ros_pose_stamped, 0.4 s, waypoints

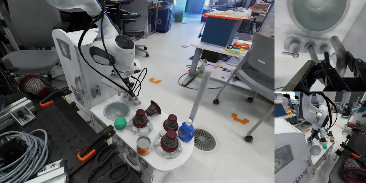R 643 183 135, 22 38 -90, -41 87 27, 36. Camera 232 -334 595, 59 56 -59, 70 -71 3
pose: {position: {x: 0.6428, y: 0.1825, z: 0.1352}, orientation: {x: -0.189, y: 0.956, z: 0.169, w: 0.148}}
gripper: {position: 0.0356}

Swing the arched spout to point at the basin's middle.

pose: {position: {x: 0.6490, y: 0.1706, z: 0.1367}, orientation: {x: -0.239, y: 0.943, z: 0.157, w: 0.171}}
gripper: {position: 0.0353}
